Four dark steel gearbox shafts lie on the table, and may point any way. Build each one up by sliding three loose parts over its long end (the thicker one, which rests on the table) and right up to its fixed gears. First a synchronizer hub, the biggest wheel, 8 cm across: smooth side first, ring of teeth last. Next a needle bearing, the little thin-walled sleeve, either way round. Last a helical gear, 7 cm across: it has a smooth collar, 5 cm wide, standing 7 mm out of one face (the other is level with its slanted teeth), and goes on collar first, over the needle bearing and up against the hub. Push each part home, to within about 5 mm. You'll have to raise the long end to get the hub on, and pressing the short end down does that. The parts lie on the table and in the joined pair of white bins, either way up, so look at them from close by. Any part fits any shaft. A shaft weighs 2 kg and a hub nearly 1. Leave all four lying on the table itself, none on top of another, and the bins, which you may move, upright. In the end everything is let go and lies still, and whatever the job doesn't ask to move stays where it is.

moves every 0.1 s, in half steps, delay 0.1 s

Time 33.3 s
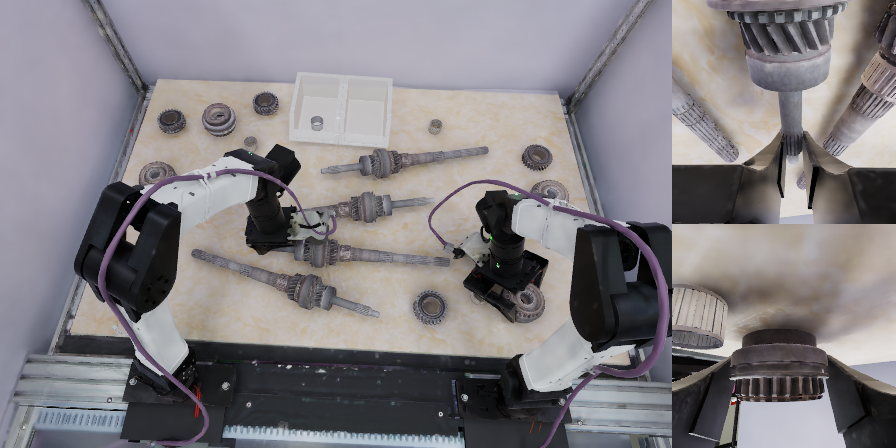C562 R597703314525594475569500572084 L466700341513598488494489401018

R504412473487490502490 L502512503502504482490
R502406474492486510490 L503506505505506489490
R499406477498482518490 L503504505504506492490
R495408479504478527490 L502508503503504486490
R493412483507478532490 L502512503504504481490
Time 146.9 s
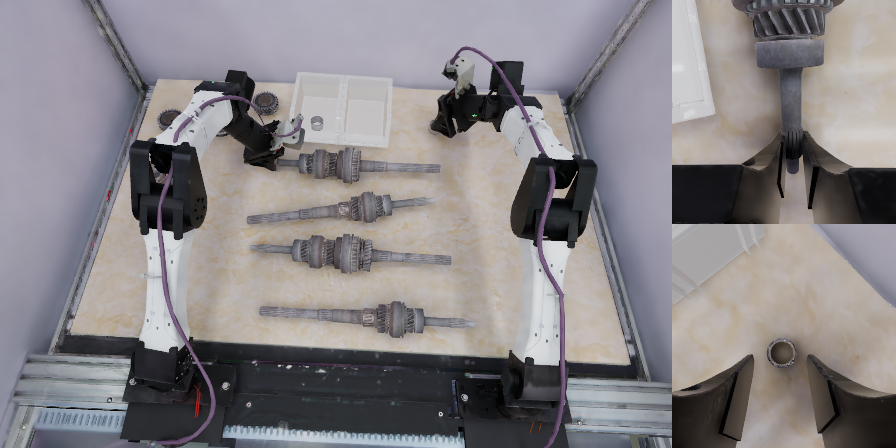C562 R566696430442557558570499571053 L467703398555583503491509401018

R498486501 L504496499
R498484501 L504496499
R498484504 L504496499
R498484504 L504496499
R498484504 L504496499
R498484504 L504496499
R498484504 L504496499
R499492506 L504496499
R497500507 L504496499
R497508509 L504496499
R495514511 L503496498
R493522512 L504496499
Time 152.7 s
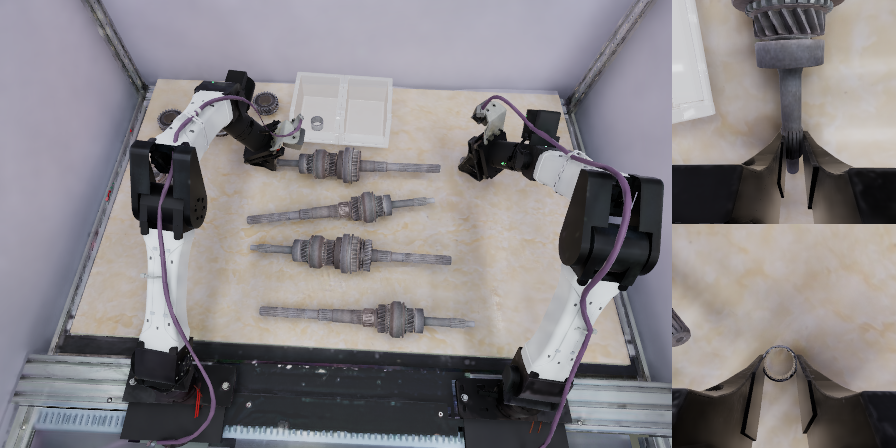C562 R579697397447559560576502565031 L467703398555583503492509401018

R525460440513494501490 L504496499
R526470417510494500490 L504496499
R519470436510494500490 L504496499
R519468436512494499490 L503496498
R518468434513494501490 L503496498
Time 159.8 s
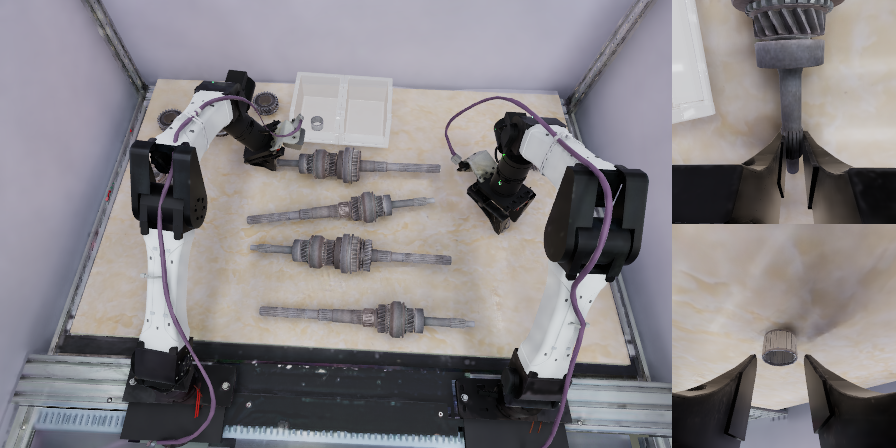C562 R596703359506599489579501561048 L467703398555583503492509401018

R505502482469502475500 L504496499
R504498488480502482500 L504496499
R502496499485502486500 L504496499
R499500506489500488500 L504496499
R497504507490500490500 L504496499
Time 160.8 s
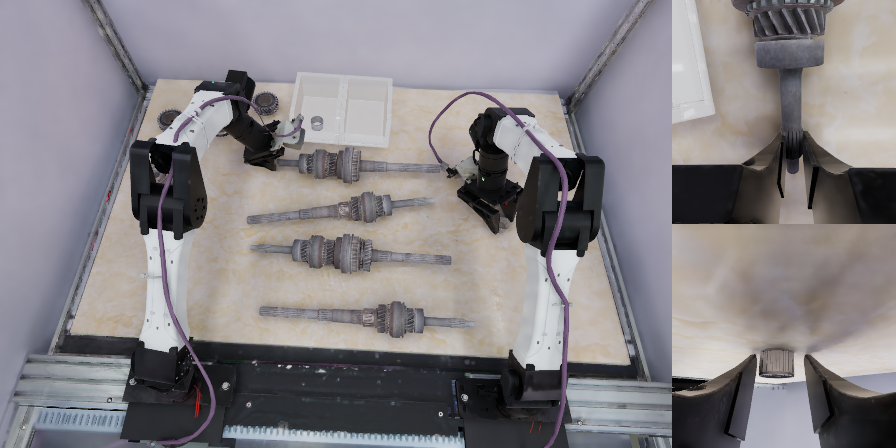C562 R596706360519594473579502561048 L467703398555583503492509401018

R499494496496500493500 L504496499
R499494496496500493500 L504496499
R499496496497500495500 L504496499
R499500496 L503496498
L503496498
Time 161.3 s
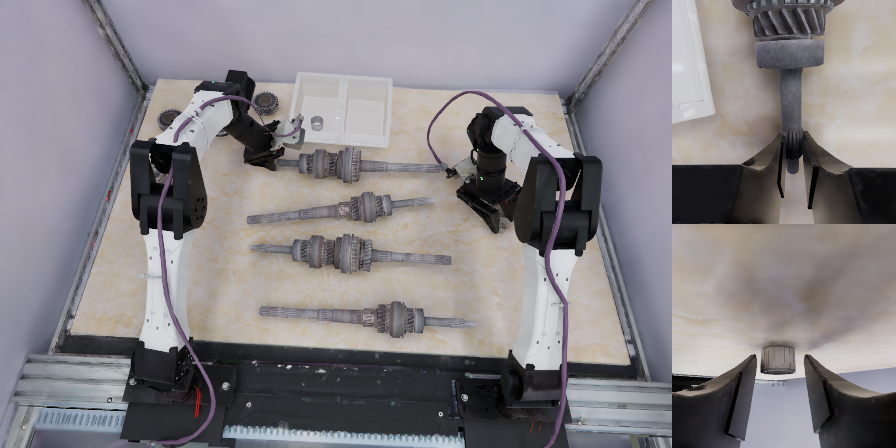C562 R596705359521594472579501561048 L467703398555583503492509401018

L504496499
L504496499
L504496499
L504496499
L504496499
R501500502500500500472 L504496499
R501500502500500500472 L504496499
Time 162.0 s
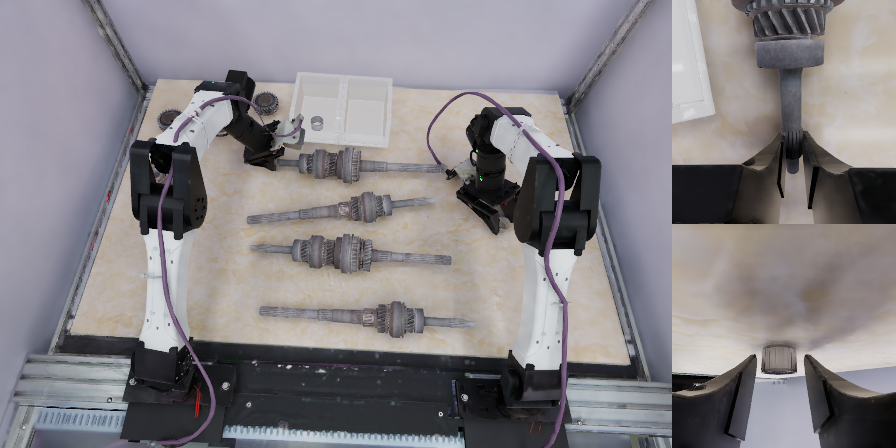C562 R596705359522593471580501561045 L467703398555583503492509401018

R501500502500500500479 L504496499
R500500500500500500490 L504496499
R500500500500500500490 L503496498
R500500500500500500490 L504496499
R498482501 L504496499
R498464501499498503490 L503496498
R492456510508492512490 L504496499
R486456515513486520490 L504496499
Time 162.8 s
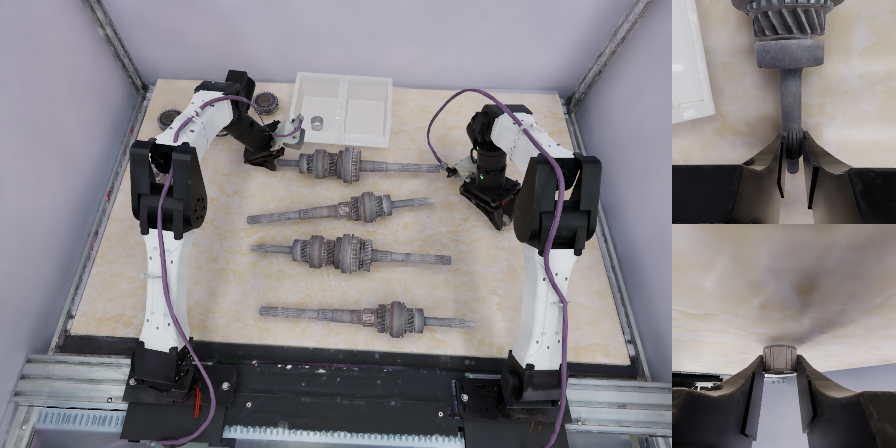C562 R596704360522593472579500561031 L467703398555583503492509401018

R479460519520478530490 L503496498
R473454528529472539490 L503496498
R465454531532468544490 L503496498
R465460538536468546490 L503496498
R464470544537468545490 L503496498
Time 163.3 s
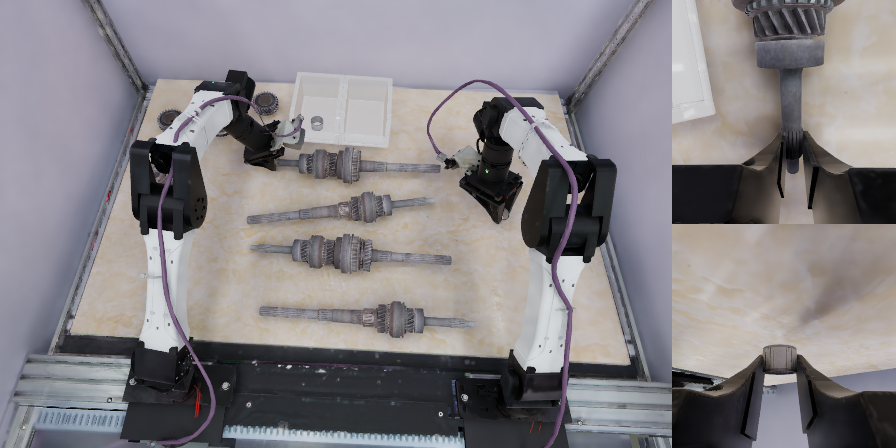C562 R593699362511598481572506569031 L467703398555583503491509401018

R465474545539468546490 L503496498
R465472548540468545490 L503496498
R464468551543466549490 L503496498
R463466552544466547490 L503496498
R461466553545466549490 L503496498
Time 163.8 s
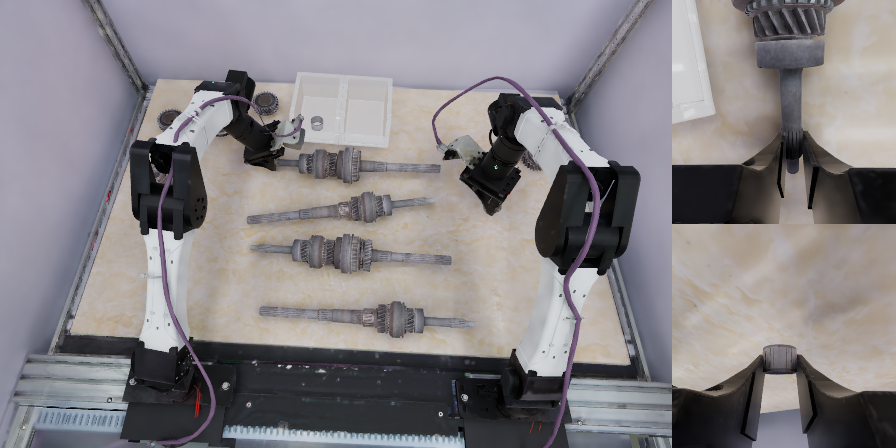C562 R588697367490599495559510580031 L467703398555583503491509401018

R460466551547466548490 L505496497
R457464554547466548490 L503496498
R455460552547466548490 L503496498
R455458555548466550490 L504496499
R455456552548466550490 L505496497
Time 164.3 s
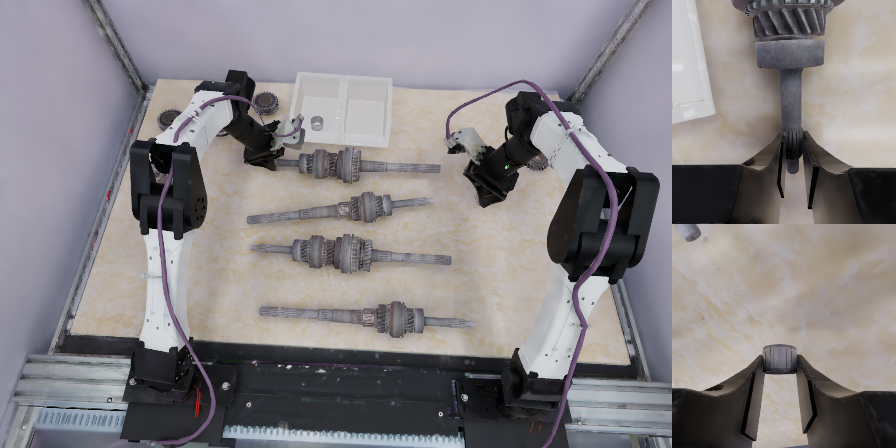C562 R584695372467594507544509589031 L467703398555583503491509401018

R456456549548466550490 L503496498
R455452547551466550490 L503496498
R454452546551466550490 L506496498
R454452543551466550490 L503496498
R454452543551466550490 L503496498
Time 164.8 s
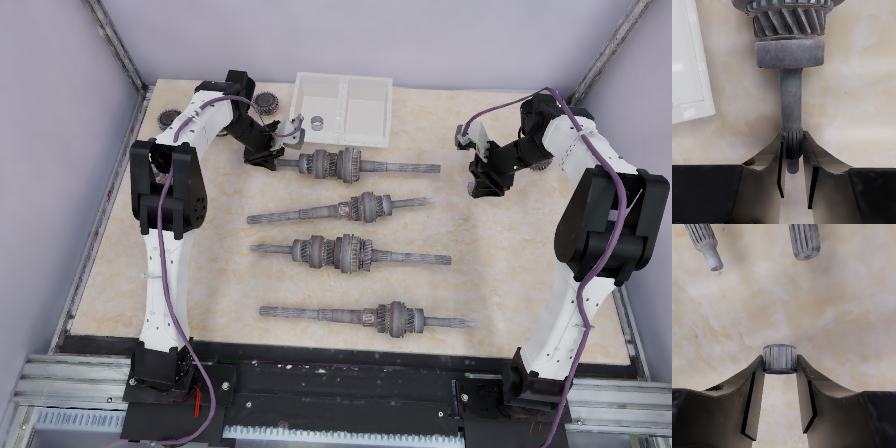C562 R579693377444581515528502596031 L467703398555583503491509401018

R453456541549466551490 L503496498
R454462539548466552490 L505496497
R457472546546470551490 L505496497
R464474554546474546490 L503496498
R473468552542482537490 L503496498
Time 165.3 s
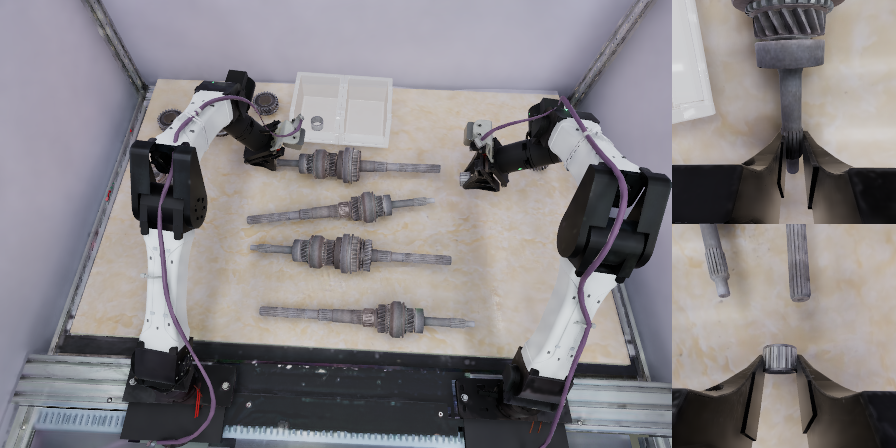C562 R573691382424563517514490599031 L467703398555584503491509401018

R473468542535486530490 L503496498
R472470531528490524490 L503496498
R474476525525492522490 L505496497
R473482521521492520490 L503496498
R474488518518492519490 L505496497
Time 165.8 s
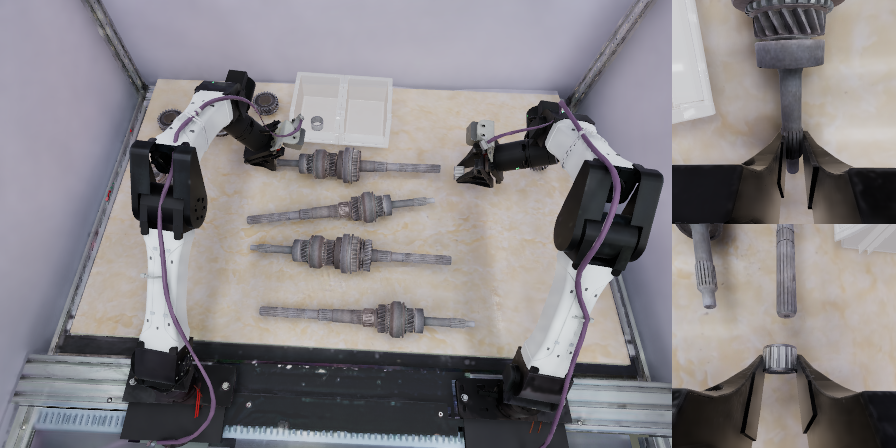C562 R570691386418554518510482598031 L467703398555584503491509401018

R471492515515492519490 L505496497
R470492513515492519490 L503496498
R473486514517492518490 L503496498
R476482514516494516490 L503496498
R479480512516496516490 L503496498
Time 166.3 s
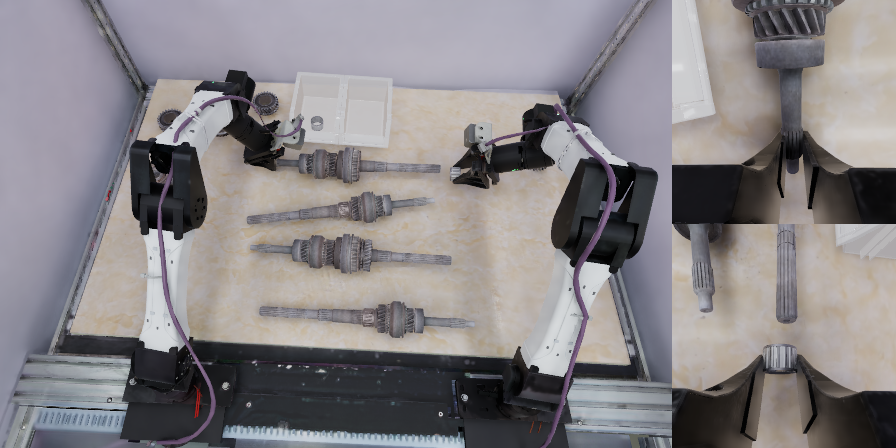C562 R568693386416552517508481598031 L467703398555584503491509401018

R482480512515496514490 L503496498
R481482511515496514490 L506496498
R481482508512496514490 L503496498
R483484507512496514490 L503496498
R486486505508496512490 L503496498
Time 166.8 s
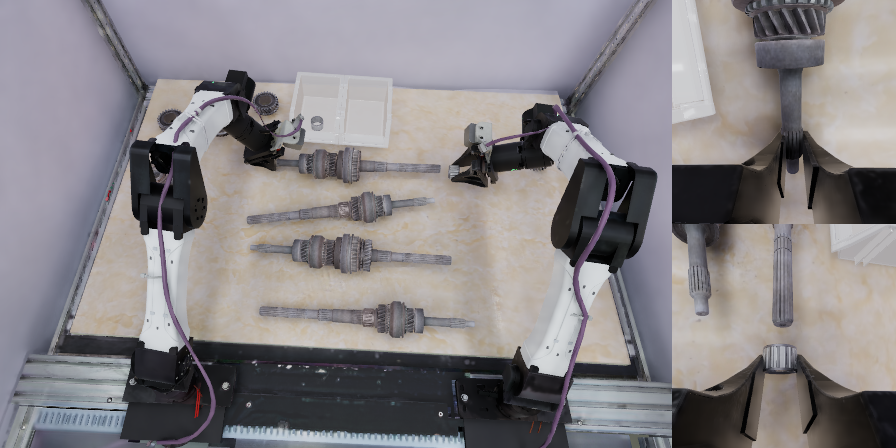C562 R567692388415549519508477597031 L467703398555584503491509401018

R489488502506498508490 L503496498
R494492499 L503496498
R497496499 L503496498
L503496498
R501496502 L505496497
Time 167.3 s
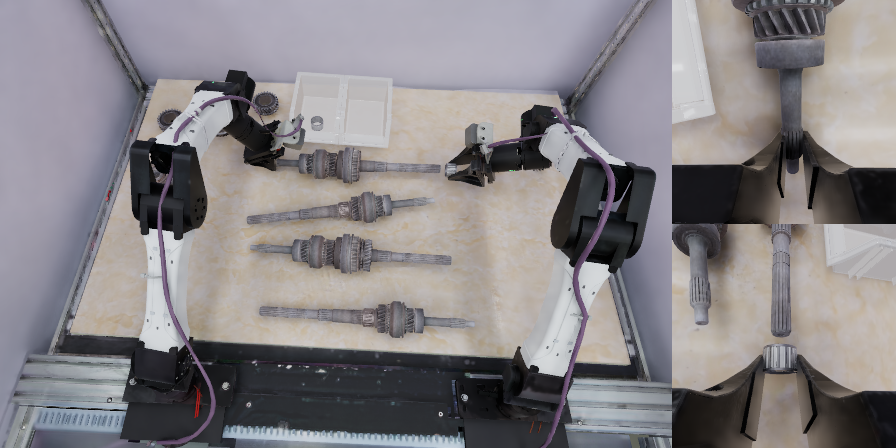C562 R566691388412544519508476597031 L467703398555584503491509401018

R503496501 L503496498
R503496501 L503496498
R503496501 L505496497
R501496502 L503496498
R501496502 L505496497
R501496502 L503496498
R503496501 L503496498
R501496502 L503496498
R498494501500500500490 L505496497
R497494502501500502490 L503496498
R496492501 L503496498
R494492502502498503490 L503496498
R494490502502498506490 L503496498
R494490502502500506490 L503496498
R492490503502500506490 L503496498
R491490504502500506490 L503496498
R489492502 L504496499
R485494503 L503496498
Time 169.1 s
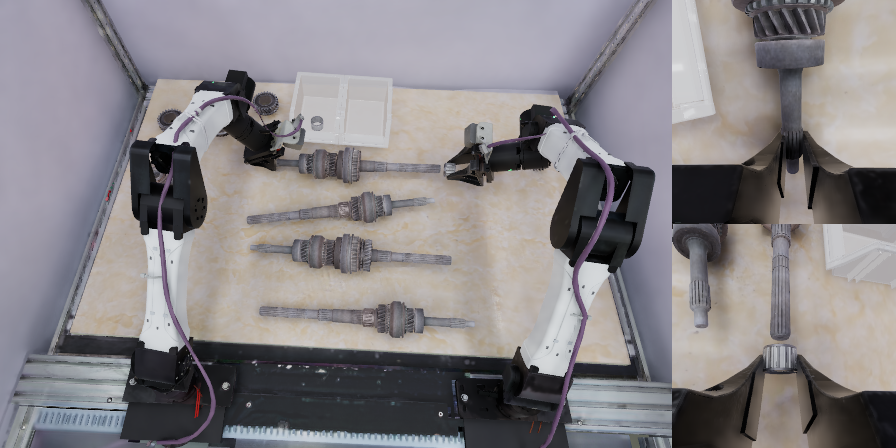C562 R565691388412544518508475597031 L467703398555584503491509401018

R481494501496500505490 L503496498
R483496500496500505490 L506496498
R479496497495498503490 L503496498
R480496499 L503496498
R482496498 L503496498
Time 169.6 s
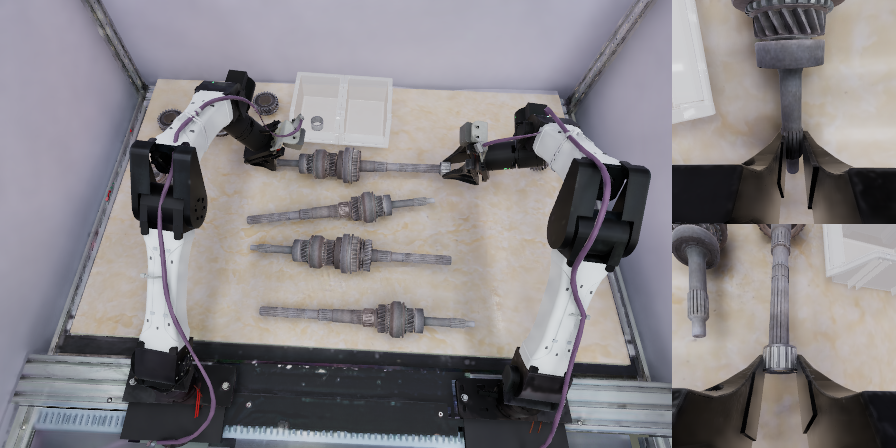C562 R562691388412543517507475597031 L467703398555584503491509401018

R488496501 L503496498
R494498499 L505496497
L505496497
L503496498
L503496498
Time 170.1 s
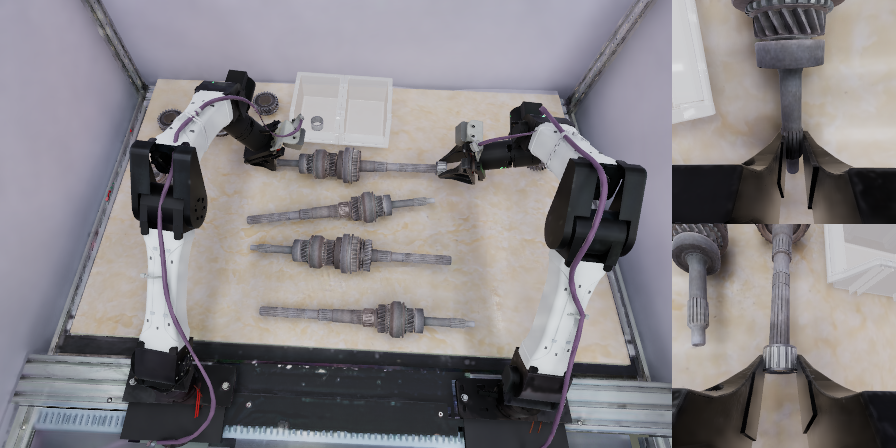C562 R560691389411543517506476597031 L467703398555584503491509401018

R501498497 L503496498
R501498497 L503496498
R501496497 L505496497
R501496497 L506496498
L505496497
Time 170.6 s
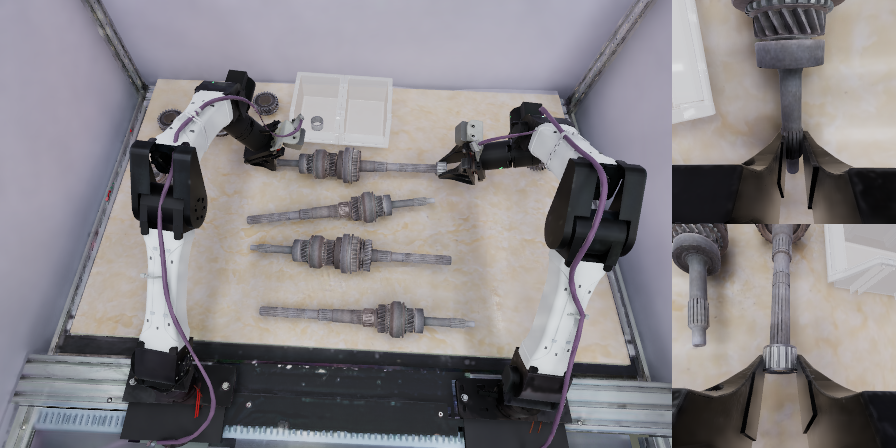C562 R560691388411543517507477597031 L467703398555584503491509401018

L503496498
R500496500 L503496498
L503496498
L503496498
L504496499
